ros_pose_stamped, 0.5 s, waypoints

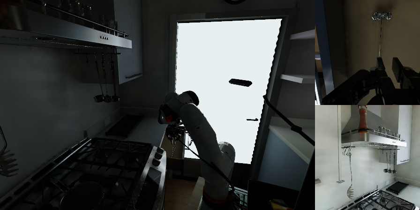R 437 -450 -34, 0 0 -100, 95 32 0, 20. Camera -59 660 694, 49 -82 -30, -86 -51 0
pose: {position: {x: 0.4373, y: -0.4500, z: -0.0341}, orientation: {x: -0.583, y: -0.813, z: -0.002, w: 0.000}}
gripper: {position: 0.0203}

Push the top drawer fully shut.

pose: {position: {x: 0.3849, y: -0.4819, z: 0.0019}, orientation: {x: -0.577, y: -0.802, z: -0.126, w: -0.087}}
gripper: {position: 0.0000}
